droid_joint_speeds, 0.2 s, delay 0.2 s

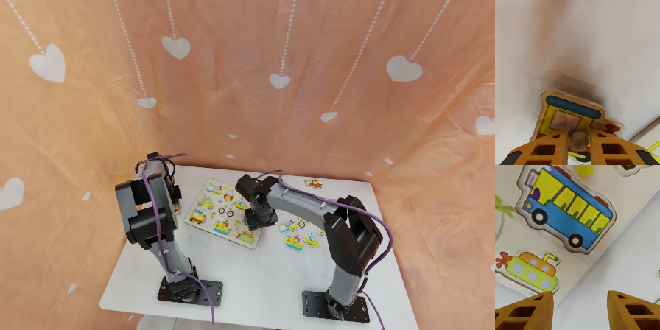R joints 49 106 76 -59 0 29, 221 26 61, 2 1 -100, 34 -94 -1, 33. L joints 27 103 67 -54 0 4, 280 372 40, 1 0 -100, 38 -92 0, 11. Camera -109 62 811, 63 3 -78, 9 -100 3

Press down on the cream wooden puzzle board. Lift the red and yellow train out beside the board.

[-0.38, -0.48, -0.51, 0.21, -0.01, -0.47, 0.63, 0.00, 0.03, -0.01, 0.04, 0.00, 0.00, 1.00]
